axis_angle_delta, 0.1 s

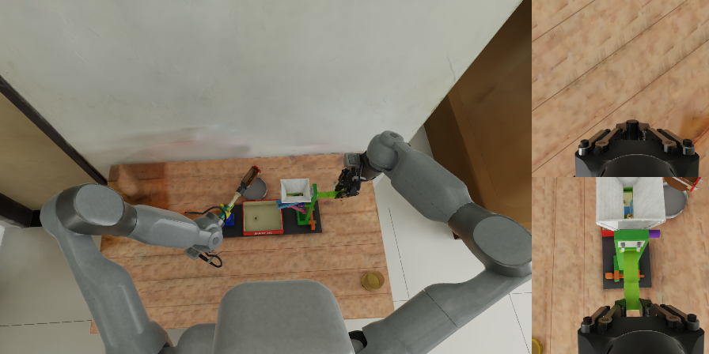R 493 -276 216, 0 25 -97, 100 0 0, 20. L 374 191 87, 13 19 -97, 53 82 23, 16. Camera 48 -18 1272, 44 -2 -90, -4 -100 0

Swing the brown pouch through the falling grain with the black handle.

right gripper: 0.0
left position: -0.1 -0.5 0.0; rotation: -0.01 0.01 1.00 1.5; gripper: 0.0
